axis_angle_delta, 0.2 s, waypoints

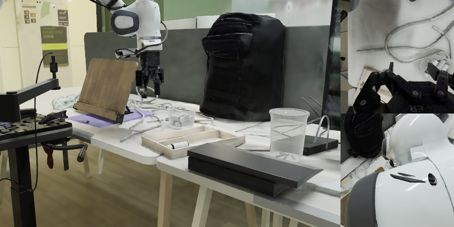R 437 -472 134, 1 -1 -100, 98 21 1, 80. Camera -435 -1421 337, 70 68 -21, 70 -72 0

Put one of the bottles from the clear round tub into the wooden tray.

position: 4.5 -2.2 -0.8; rotation: 0.10 0.04 -0.99 11.1; gripper: 8.0
